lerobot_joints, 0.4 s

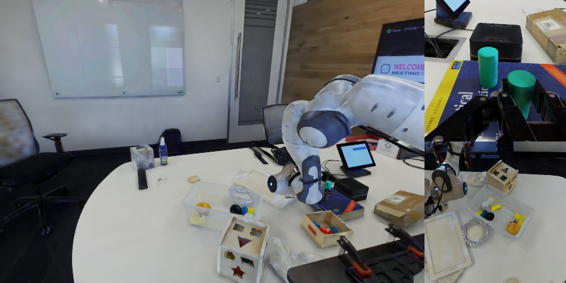R joints 37 72 -35 -103 -54 132 -28, 555 -196 95, 9 -95 -29, -100 -9 1, 29. Camera -149 614 669, 89 -29 -34, -30 -95 2
{"j1.pos": 36.7, "j2.pos": 71.9, "j3.pos": -34.9, "j4.pos": -102.6, "j5.pos": -54.2, "j6.pos": 132.3, "j7.pos": -28.3, "grip.pos": 32}

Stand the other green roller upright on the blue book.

{"j1.pos": 36.4, "j2.pos": 73.7, "j3.pos": -34.8, "j4.pos": -100.8, "j5.pos": -53.8, "j6.pos": 131.5, "j7.pos": -28.0, "grip.pos": 0}
